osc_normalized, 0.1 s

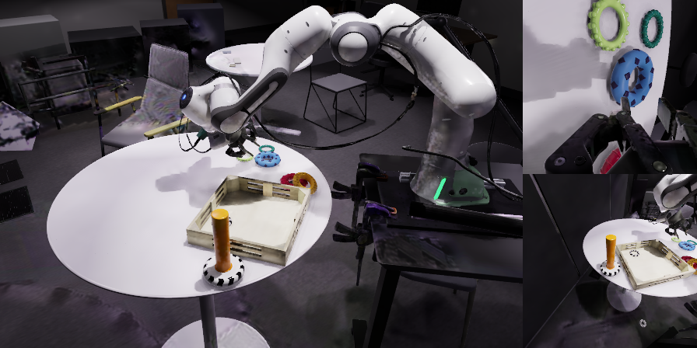R 591 -149 83, -50 -48 -72, -51 -51 70, 38. Camera 405 1069 741, 11 -84 -53, -99 -13 0

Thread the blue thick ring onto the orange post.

[-0.022, -0.025, -0.063, 0.000, 0.000, 0.000, 0.16]
